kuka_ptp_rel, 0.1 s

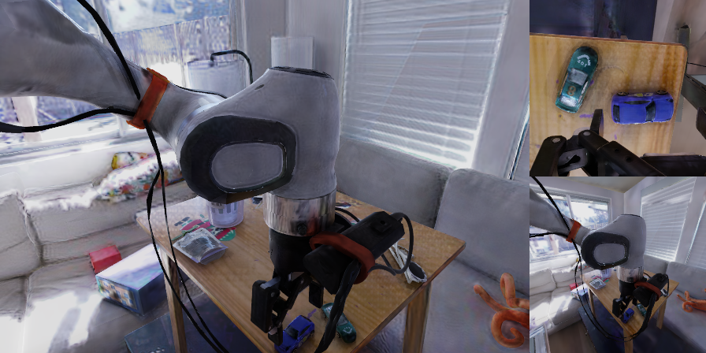R joints -10 -13 -19 -136 -6 124 -115, 401 -234 41, 0 0 -100, -100 -1 0, 88. Camera 125 -460 415, 64 66 -38, 71 -70 -2

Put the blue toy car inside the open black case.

PTP_REL {A1 -0.02, A2 0.96, A3 -0.16, A4 -0.81, A5 0.19, A6 1.77, A7 -0.06}
GRIP(88.2)
